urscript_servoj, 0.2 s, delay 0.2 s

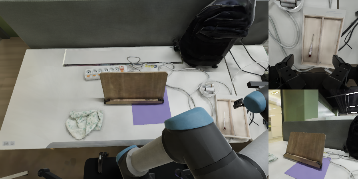R joints -247 -63 84 -113 -91 -61, 383 -564 218, 0 -4 -100, -10 -99 4, 85. Camera 152 40 1021, 41 -2 -91, -4 -100 0
servoj([-4.3081, -1.0998, 1.4594, -1.9697, -1.5881, -1.0699])
rq_move(0)

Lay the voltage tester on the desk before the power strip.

servoj([-4.3584, -1.0496, 1.7824, -2.4057, -1.6273, -0.9293])
